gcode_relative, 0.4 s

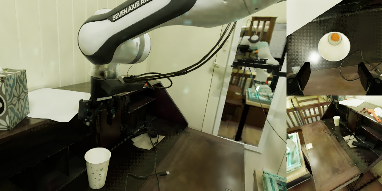R 624 156 219, 3 2 -100, -18 -98 -3, 79. Camera 282 568 495, 41 -86 -28, -88 -46 10

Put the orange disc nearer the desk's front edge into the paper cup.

G91 G1 X0.1 Y0.2 Z-1.2 A-0.1 B0.0 C0.0 S87.9
